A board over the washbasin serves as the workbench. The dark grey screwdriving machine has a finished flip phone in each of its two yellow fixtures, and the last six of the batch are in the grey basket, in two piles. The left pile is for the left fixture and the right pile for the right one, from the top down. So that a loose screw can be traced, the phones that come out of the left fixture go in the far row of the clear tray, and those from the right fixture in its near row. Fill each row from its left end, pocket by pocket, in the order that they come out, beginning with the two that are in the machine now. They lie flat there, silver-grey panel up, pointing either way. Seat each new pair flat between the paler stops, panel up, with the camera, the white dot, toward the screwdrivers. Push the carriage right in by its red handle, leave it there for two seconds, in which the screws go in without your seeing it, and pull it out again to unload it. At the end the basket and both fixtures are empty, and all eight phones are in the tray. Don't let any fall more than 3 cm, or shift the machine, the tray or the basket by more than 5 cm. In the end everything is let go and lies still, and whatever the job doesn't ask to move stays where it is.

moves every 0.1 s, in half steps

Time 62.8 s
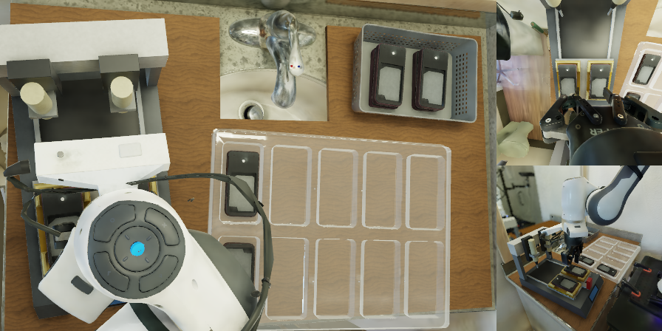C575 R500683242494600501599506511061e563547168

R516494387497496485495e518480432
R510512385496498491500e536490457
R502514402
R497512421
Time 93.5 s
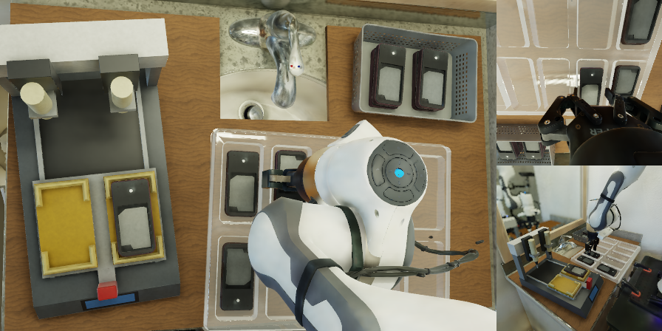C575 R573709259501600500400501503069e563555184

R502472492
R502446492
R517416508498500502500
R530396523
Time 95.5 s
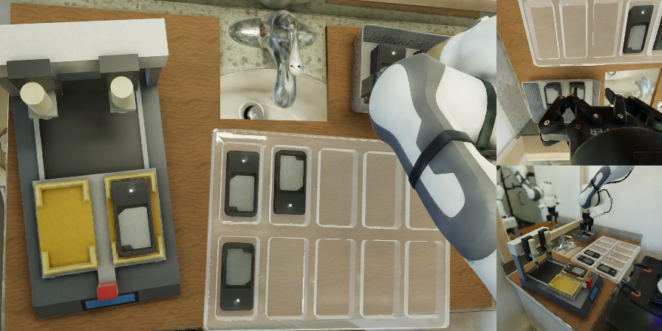C575 R609692293503600501400503509069e574566195

R536532568498500508500
R529532562499500506500
R522530554499498506500
R516530547499498506500
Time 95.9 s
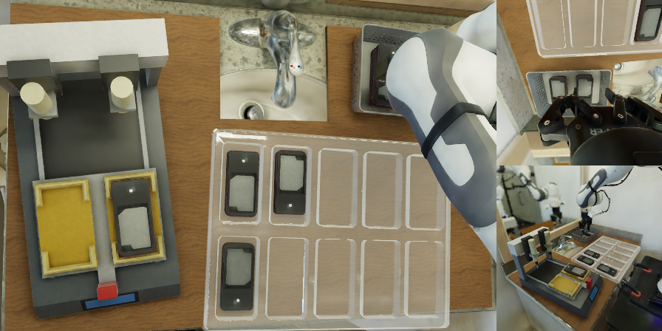C575 R615694300503600501401503510069e577572200

R511528542498498508500
R508526535498498508500
R507526532498498508500
R504526530498498508500
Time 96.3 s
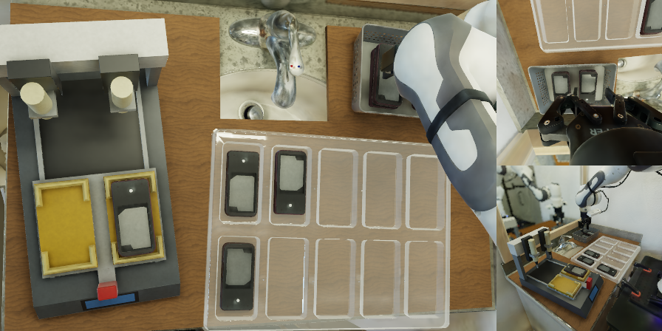C575 R618694303503600500401503510069e578576202

R504526528498498508500
R502526527498498508500
R497524522498498508500
R494524517500498508500
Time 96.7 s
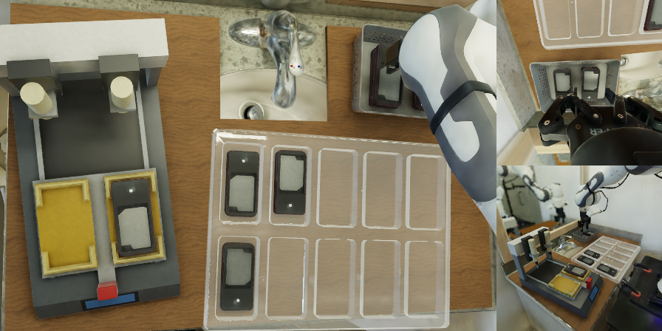C575 R620694306503600500401503510069e579578203

R491524514500498508500
R489524512500498508500
R490522510499498506500
R490522510499498506500
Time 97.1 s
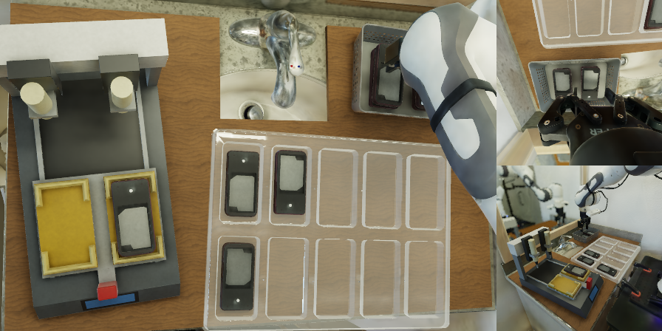C575 R619695306502600500401502511069e579579204

R490520508499498506500
R492516506
R497508505
hold
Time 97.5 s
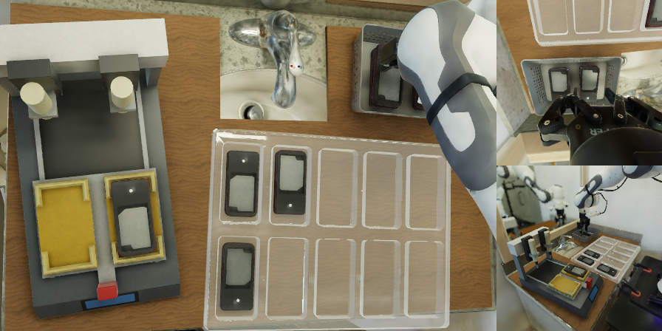C575 R618698307500600500400500510069e580582205

R498496502
R498494498
R498496498
R497498495
R497498495
R497498495
R497498495
R497498495
R499498496
R499516496
R499530496
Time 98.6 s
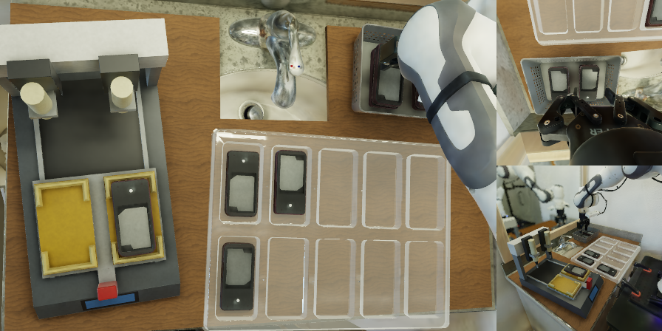C575 R618698307500600499400500509069e580582206

R499536496
R502540500
R503542507
R504538511
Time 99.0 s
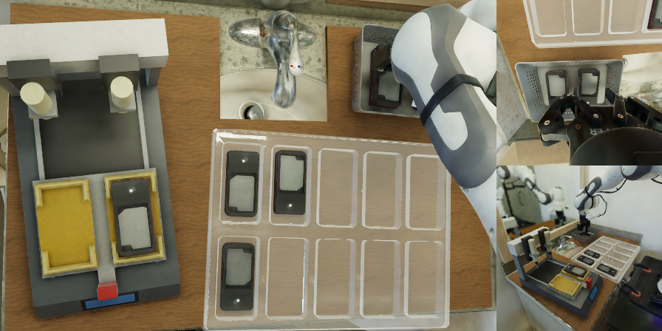C575 R618702305499600497400499510069e580583206

R506536512
R505526513
R505526513
R505524515
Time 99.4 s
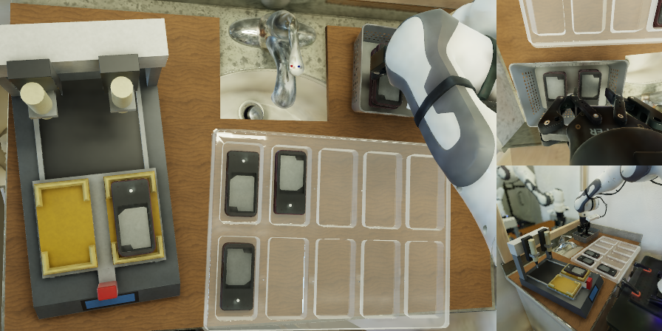C575 R618705305499600497400499509069e580585207

R505528515
R505526515
R505522515
R505516515
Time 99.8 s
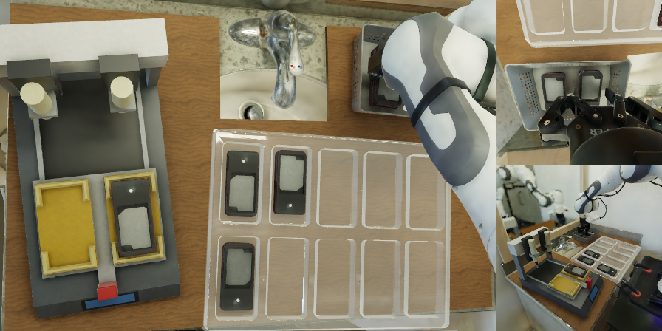C575 R618707305499600497400499509069e580586207

R507512516507500497500
R505510513
R502506509
R501504504
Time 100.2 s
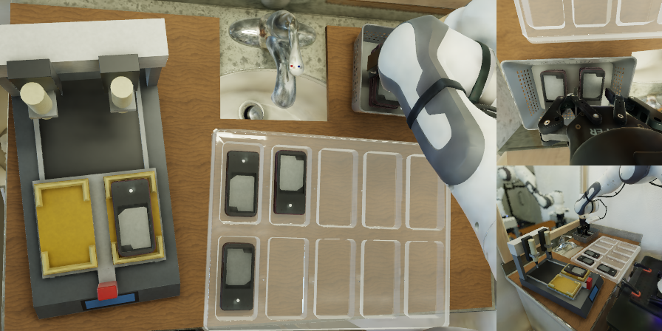C575 R618709307500600500400500509069e580587208

hold
hold
hold
R500498502500500502460
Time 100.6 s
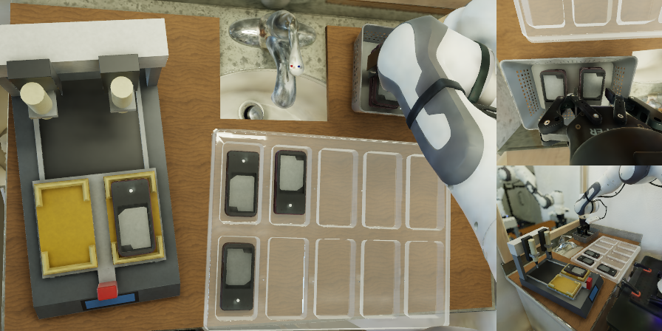C575 R618709307500600500400500510068e580587208

R500500502500500502460
R500500500498500502460
R500500498498498500460
R500474498498498500460
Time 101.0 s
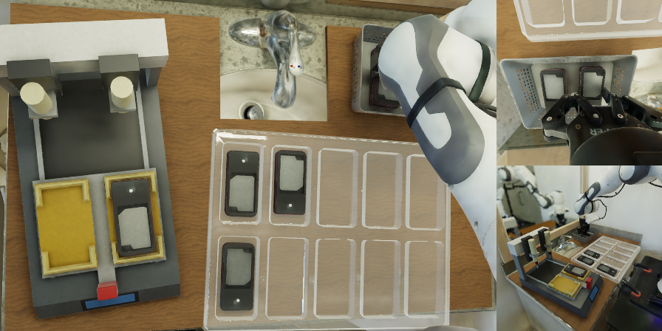C575 R618708307500600501400500510055e580587208

R498446498498498500460
R497406495498498502460
R494372488
R478356468498496502490
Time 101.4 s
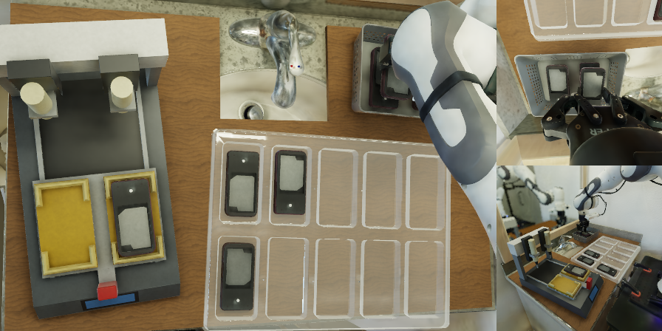C575 R619699309500600501400500509055e580583206

R461354448
R441388425496494499490
R427424405496494499490
R425452397494494499490
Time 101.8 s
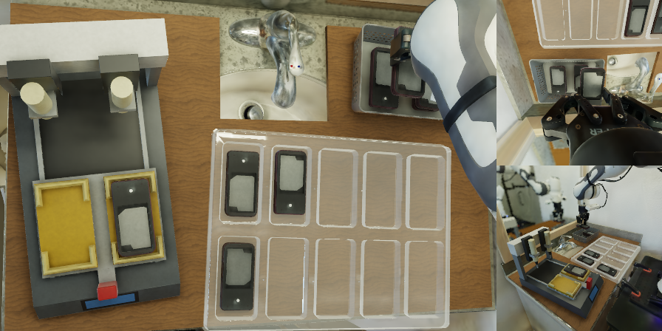C575 R614683306499600502400499507055e577573200

R424474392496496499490
R428482395498496498490
R431486398
R429486398
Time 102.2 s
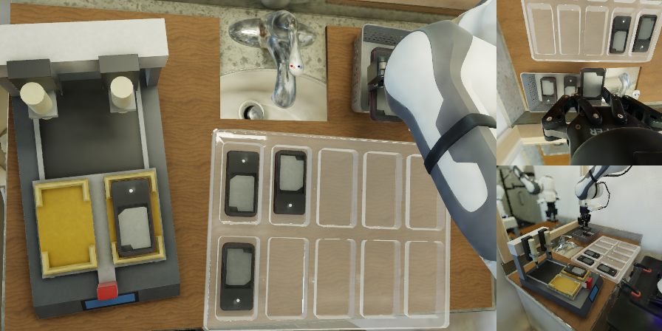C575 R602682294498600499400498504055e572563192

R429486398501498494490
R430484402501498494490
R431484400501498494490
R432484400501498494490
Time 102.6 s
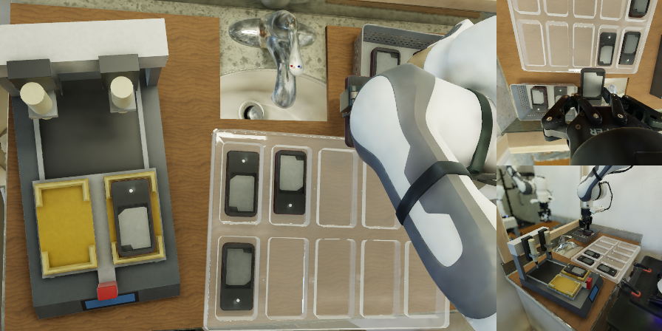C575 R591682284497600499400497502055e568556184

R436484403502498492490
R434484405504498493490
R431484406504498493490
R432484411503498495490
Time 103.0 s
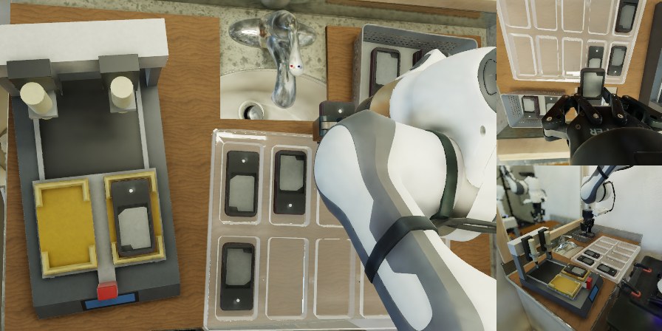C575 R582682275497600499400497500055e565551177

R430484412504498493490
R427486416504500493490
R428486420504500493490
R425486423503498495490
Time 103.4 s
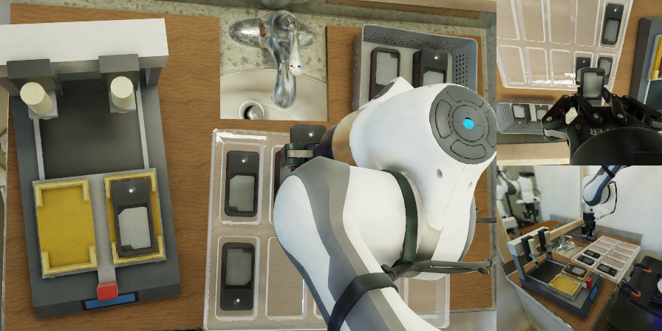C575 R569681264497600498400497498055e561547169

R424486427503498495490
R425486432503498495490
R422488437506498493490
R419488441506498493490
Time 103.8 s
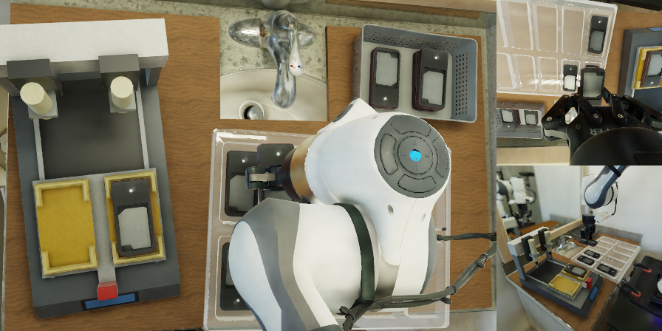C575 R556681257498600498400497496055e558545164

R421490443505498495490
R420490447505500495490
R421490451505500495490
R422490455505500495490
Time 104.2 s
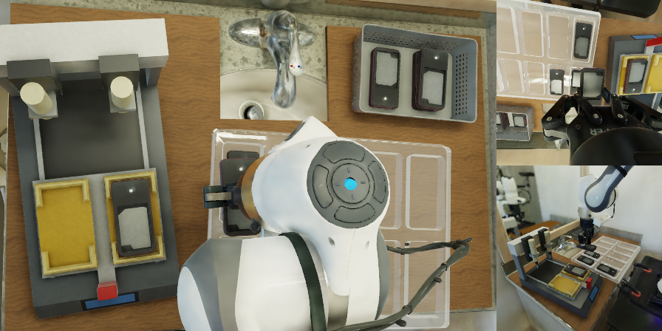C575 R543681252498600498400498494055e555544160

R419492459505500495490
R416492462505500497490
R417492467505500497490
R416494471505498497490
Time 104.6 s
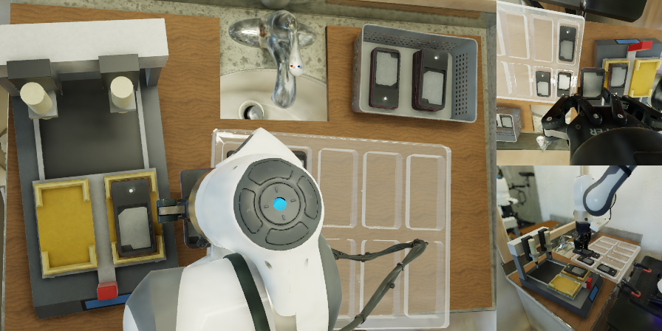C575 R529681248499600498400498492055e552543158

R416494475
R417494477
R416496481503500497490
R413498486
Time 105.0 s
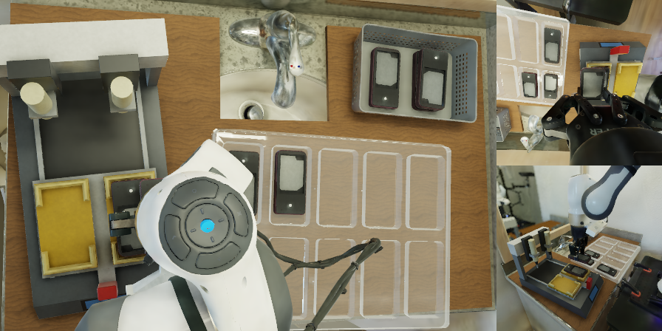C575 R515681245499600499400498490055e550544158

R414500491503498497490
R413502493
R413504494
R415506495503498497490
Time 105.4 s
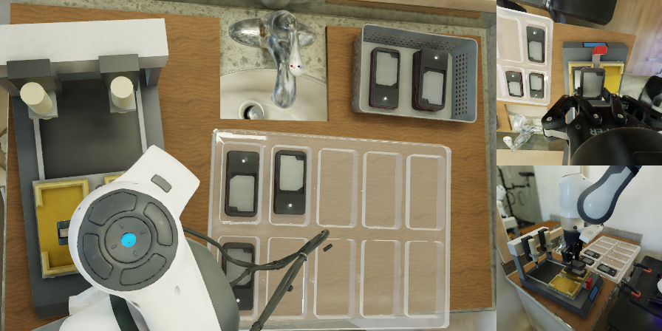C575 R501681243498600499401498489055e547544160

R415512495
R421518494
R431520497501498494490
R447530500
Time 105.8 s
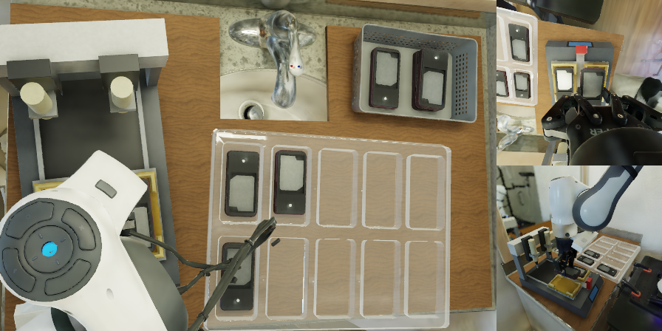C575 R490683241498600499401498487055e544546164

R463534502
R474534504
R481530504
R487522505
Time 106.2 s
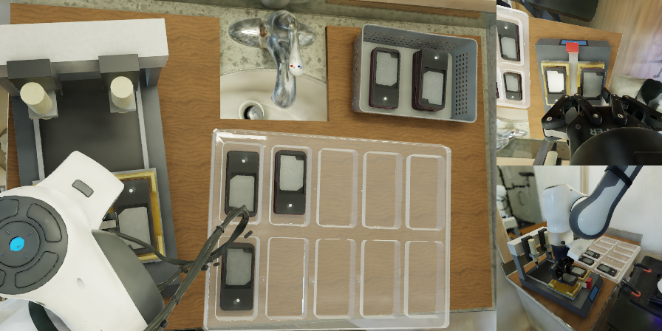C575 R484688241499600498401499486055e542549170

R493518505
R497516503
R499516504
R502518502
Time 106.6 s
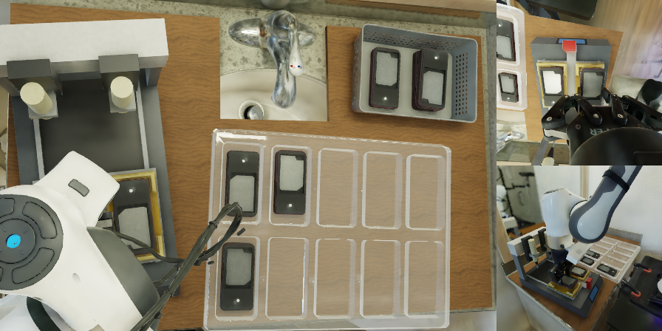C575 R483690241499600498401499486055e541550172

R501518504
R501512504
R503508505
R503502505505500497490
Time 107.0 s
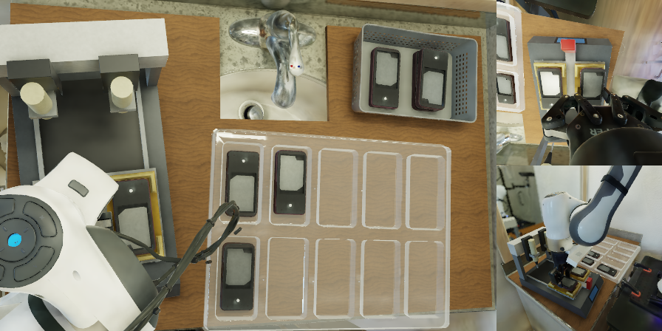C575 R483693241499600497401499486055e541551174

R505500505505500497490
R505498505507500497490
R505498505507500497490
R504498501
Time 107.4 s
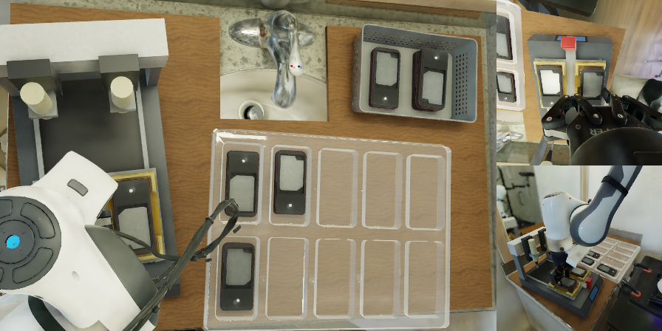C575 R483693242500600499401499486055e541551174

R505498497
R505500495
R505500495
R505498495
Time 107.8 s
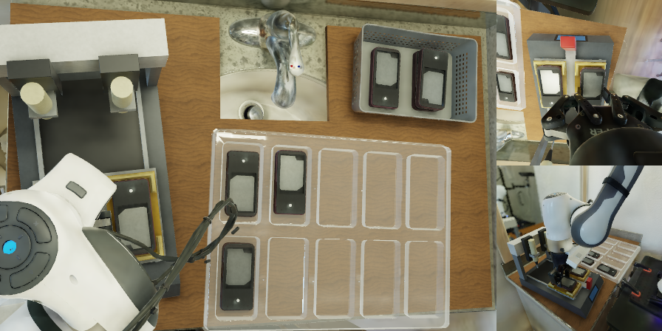C575 R483693242500600500401500486055e541551174

R505496497
R502496498
R502494498
R502494498
R502496498
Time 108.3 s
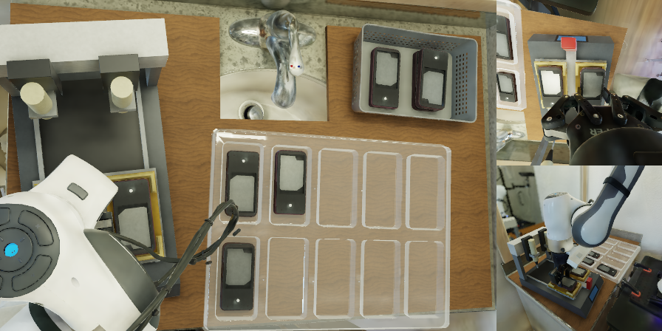C575 R483693242500600500401500486055e541550174

R502504498
R502512498
R502518500
R500522500
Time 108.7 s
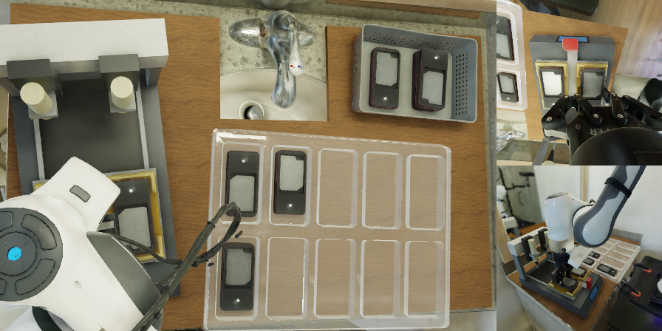C575 R484693241500600501401500486055e541550173

R498524502
R495522503
R493518503
R493516505
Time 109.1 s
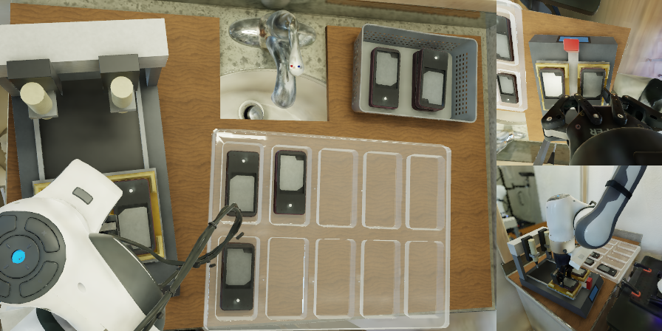C575 R485694241500600501401501486055e541550174

R493514505
R493514505
R493514505
R493512505
R493512505
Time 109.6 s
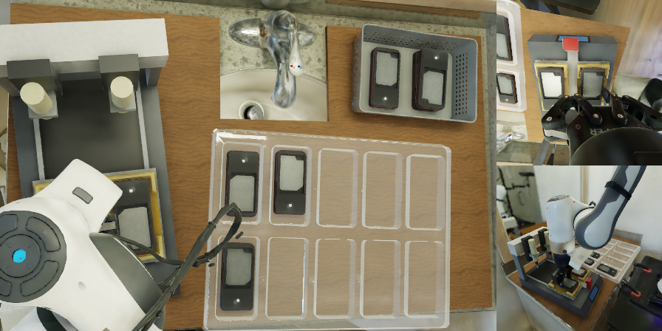C575 R485695241500600501401500486055e540551174

R495510503
R495508503
R498504502
hold
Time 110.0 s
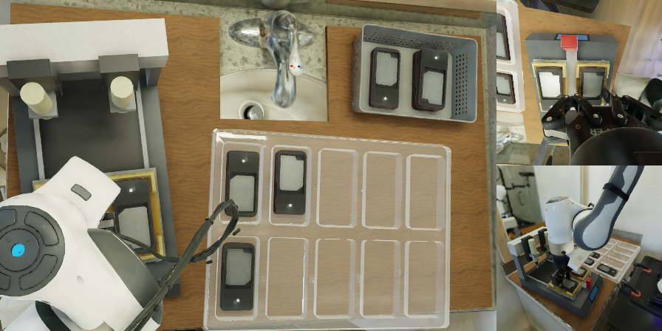C575 R484696242500600501401500487055e540552175

hold
hold
R498500500
R498500502
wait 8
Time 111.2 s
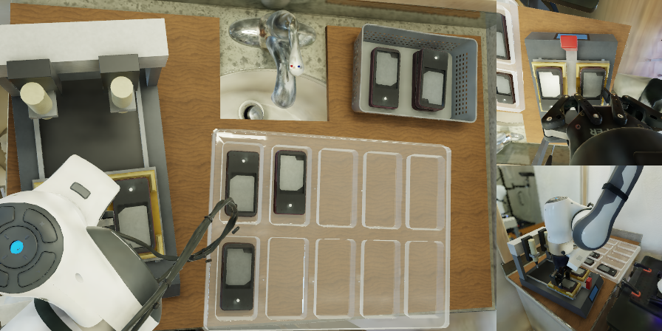C575 R484696242500600500401500487055e540552176

R498500500498500500515
R498502500498500500515
R498500500500500500515
R500498498500502500509
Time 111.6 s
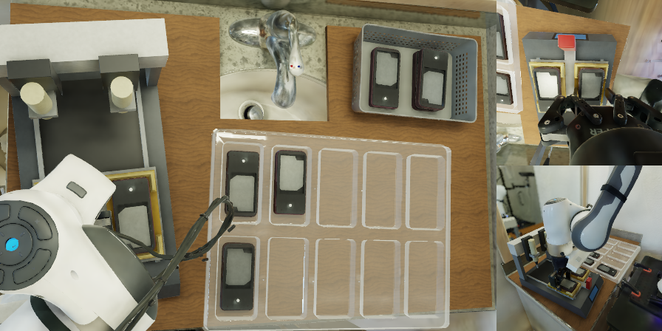C575 R483697242500600499401500486069e540552176

R512464503
R519432504
R550424507
R579426506
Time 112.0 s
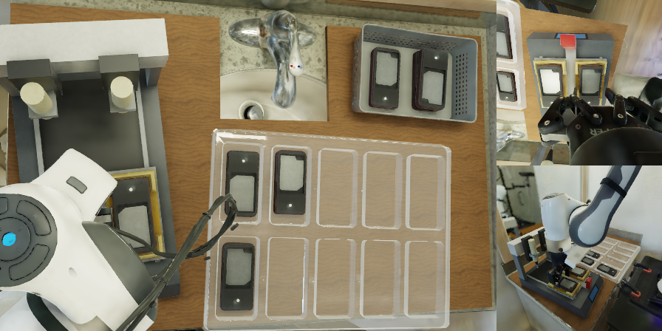C575 R484692244500600500401500487070e541551174

R596440503
R609464498
R609484492
R599494490
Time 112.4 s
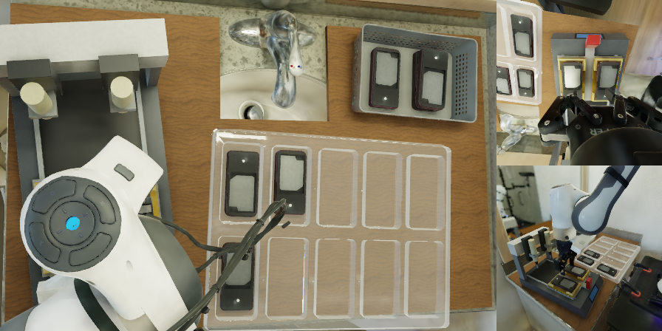C575 R497688246501600499401501488070e545548169

R578506489
R558512491
R541516491
R533516491
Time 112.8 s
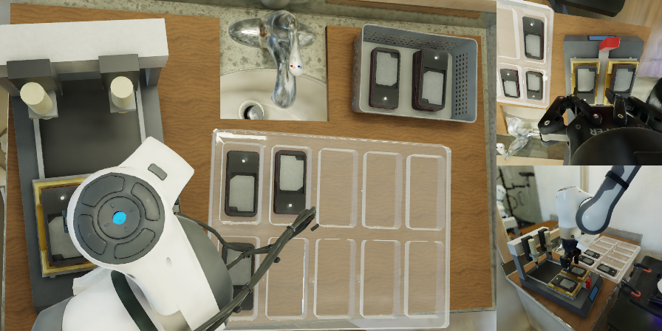C575 R505690246502600498401501488070e546548169

R526512494
R521514497
R517514498
R515516497
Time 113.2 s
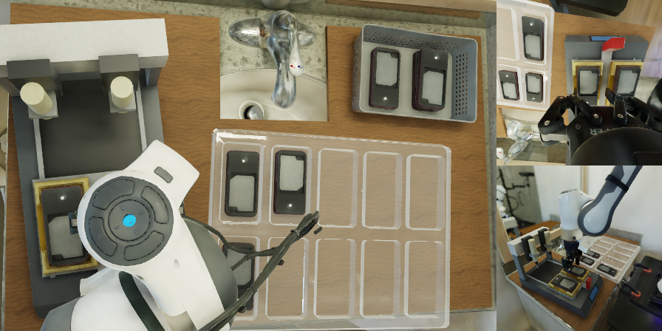C575 R506693245501600498401501488070e546548170

R515518499
R515520499
R515514499
R515508499
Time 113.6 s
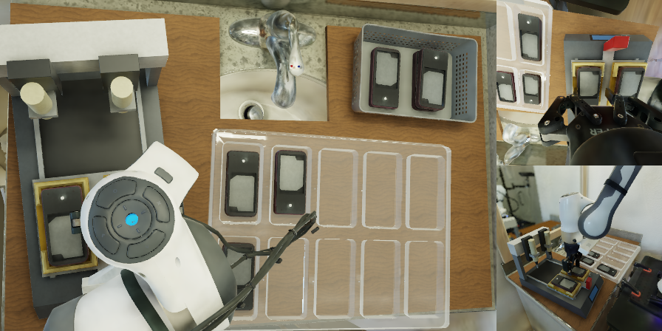C575 R506695245501600498401500488070e546549172

R515502499
R514498501
R515498499
R513496499
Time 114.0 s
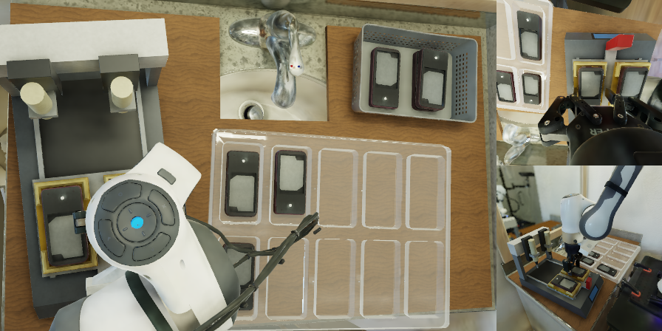C575 R506696246500600499401500488070e546549173

R509494498
R505492497
R501492496
R498494498
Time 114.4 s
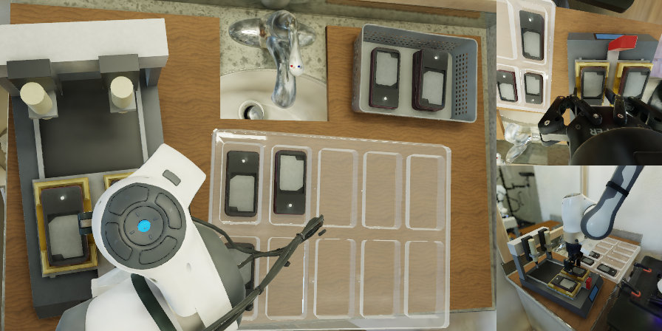C575 R508696246500600500401500487070e547549172

R498496498
hold
R497500497
R497502497
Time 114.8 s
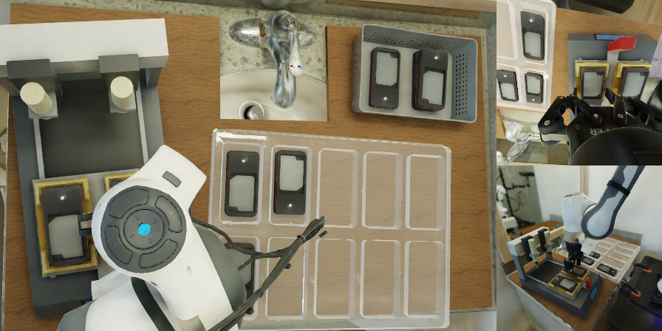C575 R508695245500600500401500487070e547548171

hold
hold
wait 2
R500502502498500500460
R500502502498500500460
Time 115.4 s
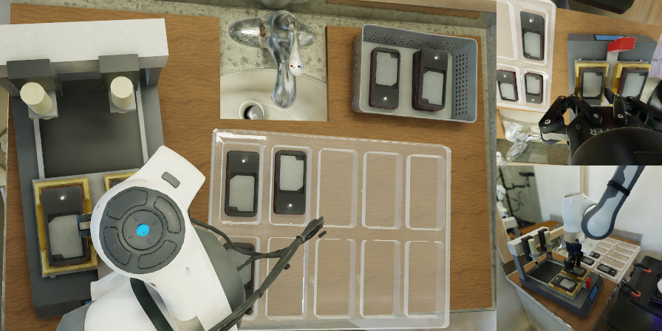C575 R507695245500600500401500487062e547548171

R500502502498500500460
R500502502498500500460
R500474500498500500460
R500446500498502500460
